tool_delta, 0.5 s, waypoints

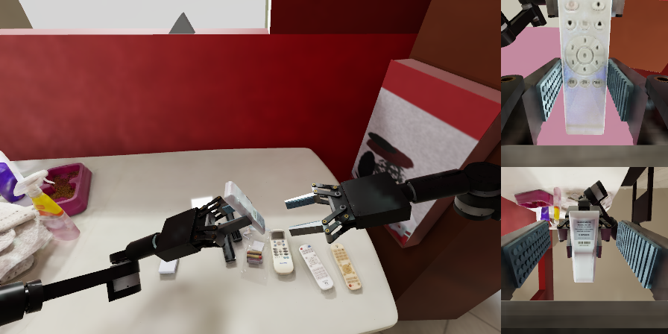R 86 396 317, -95 32 0, 0 0 -100, 60. L -16 380 316, 88 -48 0, 0 -1 100, 40. Base. Camera 730, 0 64 77, 100 0 0

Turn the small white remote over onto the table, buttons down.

R493500529501500501502 L500501498500499500460 B500500498
